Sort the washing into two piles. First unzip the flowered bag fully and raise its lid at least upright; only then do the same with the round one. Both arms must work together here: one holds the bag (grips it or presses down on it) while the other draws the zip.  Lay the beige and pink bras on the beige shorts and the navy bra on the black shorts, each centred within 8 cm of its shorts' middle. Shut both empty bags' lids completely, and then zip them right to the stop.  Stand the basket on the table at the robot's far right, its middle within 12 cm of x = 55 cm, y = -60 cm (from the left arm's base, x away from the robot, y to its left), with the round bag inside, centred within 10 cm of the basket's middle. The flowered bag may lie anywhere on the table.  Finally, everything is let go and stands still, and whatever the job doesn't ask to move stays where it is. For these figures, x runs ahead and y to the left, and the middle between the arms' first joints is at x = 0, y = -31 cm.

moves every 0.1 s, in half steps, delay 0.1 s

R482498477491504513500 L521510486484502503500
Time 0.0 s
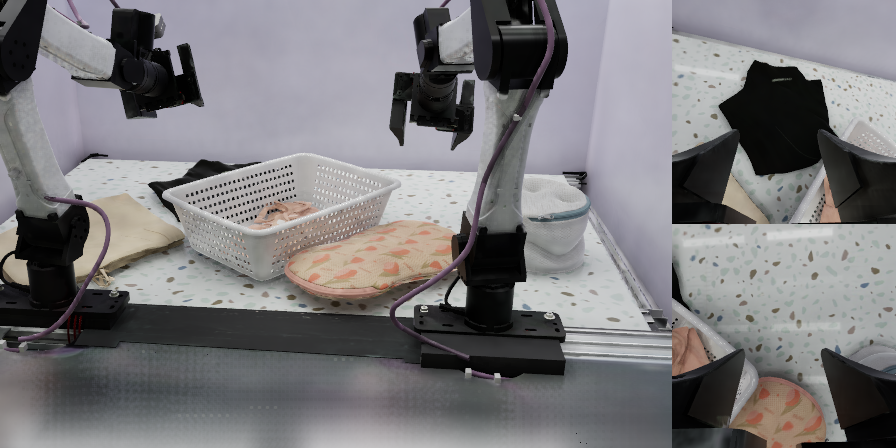C521 R539593586503563578599506491086 L427581600515529595596474493086

R464498453484508523500 L542518472468504507500
R446494432477514534500 L559522461457506510500
R433480424477516540500 L567512460453506510500
R431468422478518544500 L560516455451502510495
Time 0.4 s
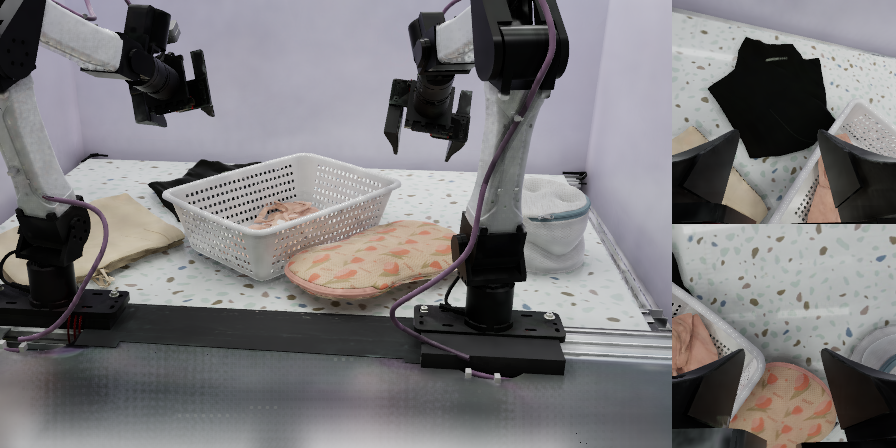C521 R535597580500571571598513487086 L434585596518543589597476492086

R433462424478520546500 L554526449445500513495
R433468424478522548494 L551532445443500515495
R433476422476522548494 L551532443443500515500
R431484420474522548490 L551528441445500515500
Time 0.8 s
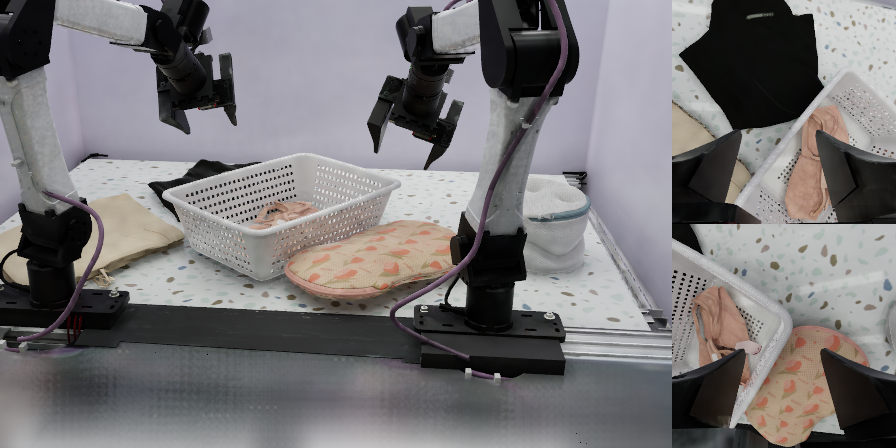C521 R527595570492577563594527478085 L444587591519562577597479494081

R433490418474522546493 L551528439445502515500
R432502416472520547487 L551524439445502515500
R434512411470520545490 L551522437445502515500
R436520411468520545484 L554522433443504513495
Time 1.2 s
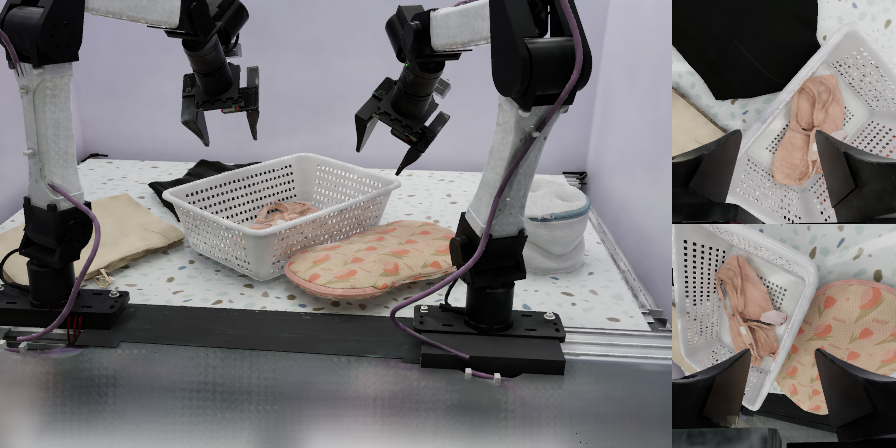C521 R516594558479581554583545465070 L454593584515582555599485496081

R434520415468520545489 L554522431443504513495
R453510440477516534493 L535514443457502510500
R455506448479516532489 L529510445461502509500
R460502455483514530490 L524504448463502509500
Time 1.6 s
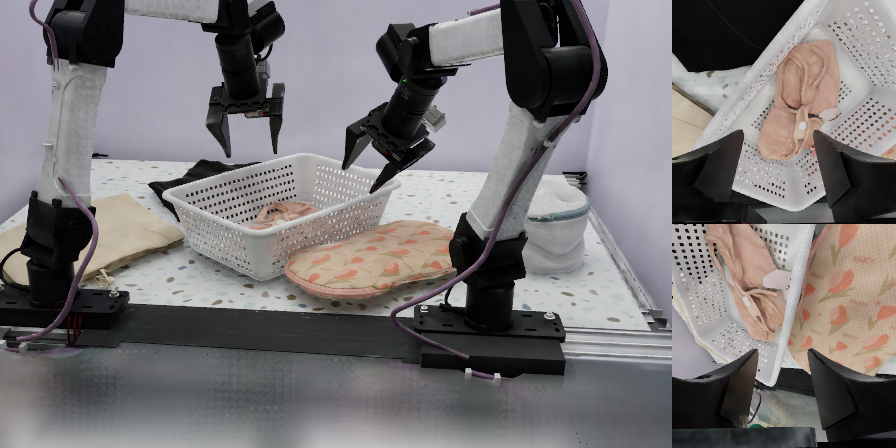C521 R508598547468584544571552452056 L463597577511594534599490496076

R460506453482512528492 L530498455466502507500
R465502465488510523500 L527500462472502504500
R475494484496508518500 L518502458472502506500
R484490495499506512500 L517498462476502506500
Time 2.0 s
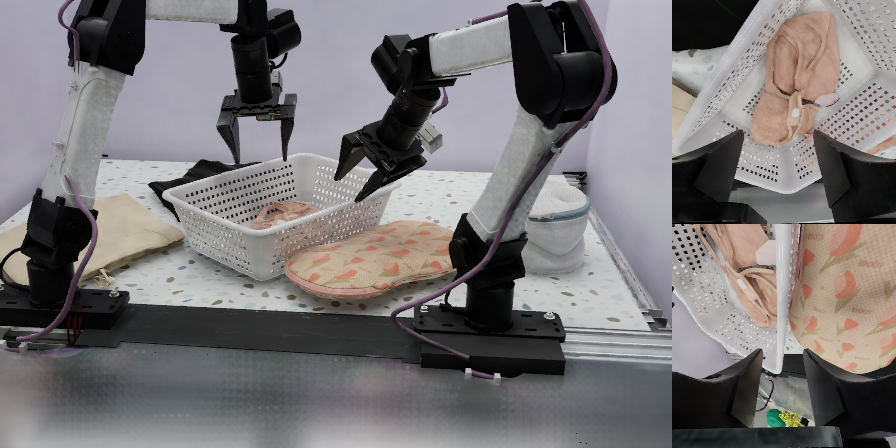C521 R504601540462584538563554444047 L467599573508598520600492496076

R488488501503504508500 L519494468478502504500
R490488501503502506500 L517496468480502504500
R492490501505500506500 L515496469480502506500
R492490501505500506500 L514496471482502506500
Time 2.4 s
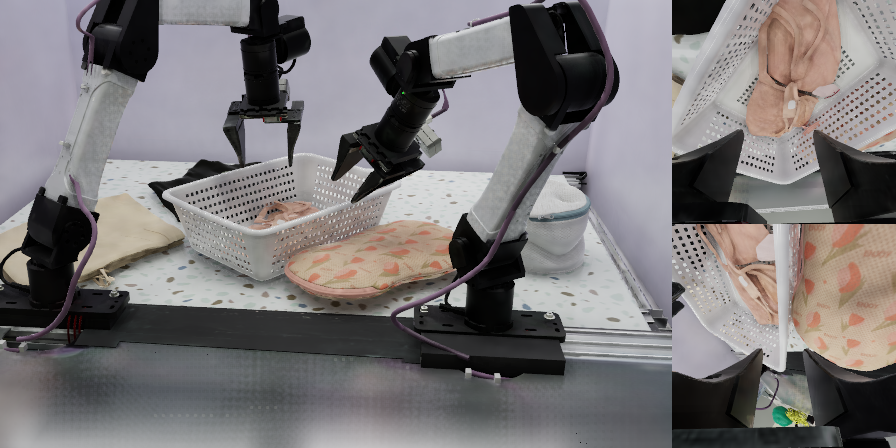C521 R503600540461584538560555442047 L470600571507599512600494496076

R494490501 L516496473482502506500
R496494500 L510496473484502503500
R498500500 L506492477488500503500
L500490480492500503500
